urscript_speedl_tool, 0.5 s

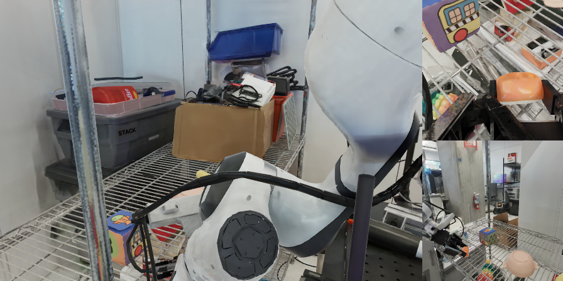R -52 439 536, -27 66 70, 93 -1 37, 54. Camera 469, 0 31 95, 100 0 0

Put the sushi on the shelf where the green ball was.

speedl(in_tool([-0.012, 0.007, 0.002, 0.00, 0.01, 0.01]), a=5)
rq_move(218)
